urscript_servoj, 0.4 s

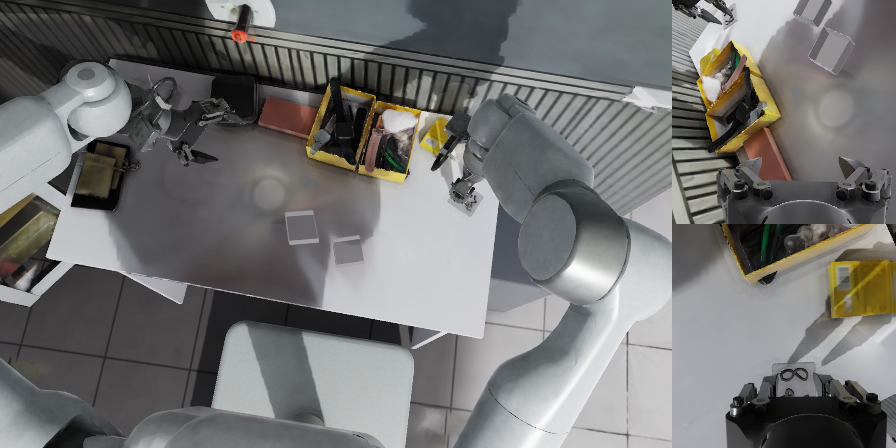R joints 60 75 -141 79 96 -25 -38, 550 -250 22, 1 0 -100, 89 -45 1, 42. L joints 123 35 -79 -94 -19 -17 43, 538 197 136, 23 -50 -84, -69 53 -50, 88. Camera 143 -63 1113, 27 4 -96, 16 -99 0
servoj([1.0413, 1.3116, -2.4628, 1.3707, 1.6842, -0.4443, -0.6628]) # right
rq_move(137) # right
servoj([2.1472, 0.6046, -1.3727, -1.6384, -0.3378, -0.3006, 0.7446]) # left
rq_move(4) # left

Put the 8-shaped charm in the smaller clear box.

servoj([1.0253, 1.3144, -2.4622, 1.3624, 1.6823, -0.4381, -0.6627]) # right
rq_move(179) # right
rq_move(1) # left
